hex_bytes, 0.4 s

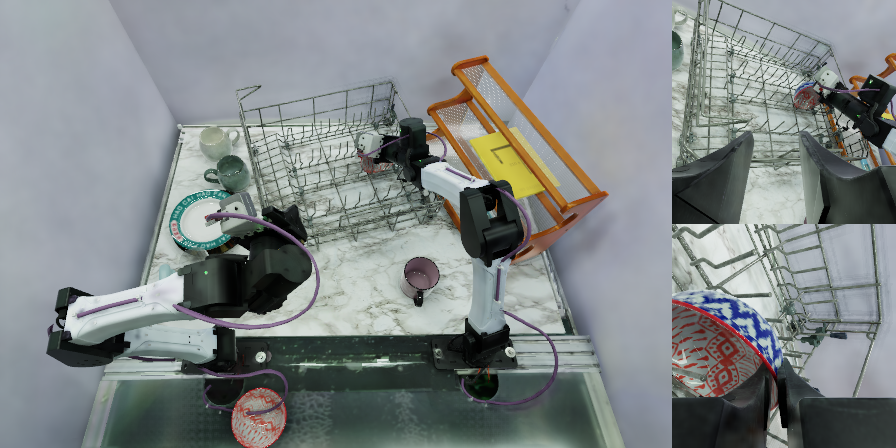R 143 820 747, -49 43 76, 19 -79 58, 7. L -96 589 360, -5 8 100, 86 -51 8, 39. Camera 956, 1 87 50, 100 -1 0

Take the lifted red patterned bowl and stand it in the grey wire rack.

7FD8057FF7FF7F7807C268008008008008008008FA
